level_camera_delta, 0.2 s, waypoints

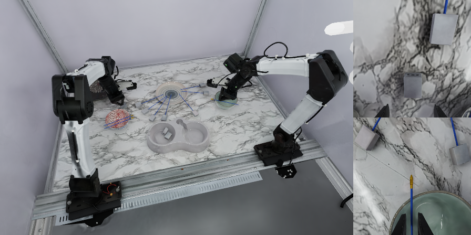R 224 681 638, -36 92 13, 28 -2 96, 13. L -289 711 648, 12 98 13, 46 6 -88, 48. Camera 768, 0 80 60, 100 0 0

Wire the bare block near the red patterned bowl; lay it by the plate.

R500500500500500500499 L501506499499500500501
